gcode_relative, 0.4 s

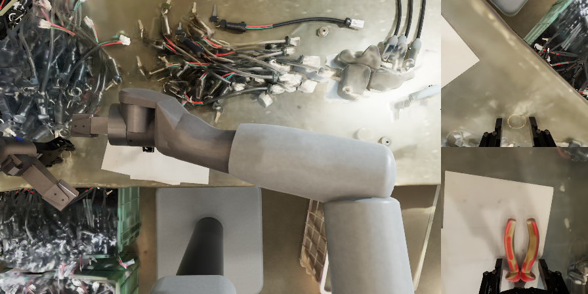R 379 115 21, 2 17 -98, 99 -10 0, 51. L 334 346 12, 0 1 -100, -68 73 1, 38. Camera 316 -66 699, 4 1 -100, -2 -100 -1

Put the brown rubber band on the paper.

T1 G91 G1 X-1.1 Y-0.1 Z0.1 A0.0 B0.2 C-0.1 S51.1
T2 G91 G1 X-0.6 Y-0.4 Z-0.1 A0.0 B0.0 C0.0 S37.0
